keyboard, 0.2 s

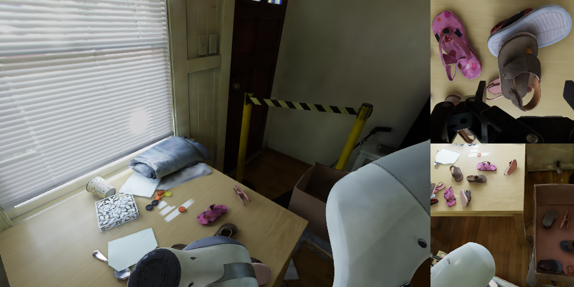R -42 614 205, 8 98 20, -65 20 -73, 88. Camera 754, 2 52 85, 100 -3 0

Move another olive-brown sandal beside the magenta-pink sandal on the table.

> f8 w1 e1 x1
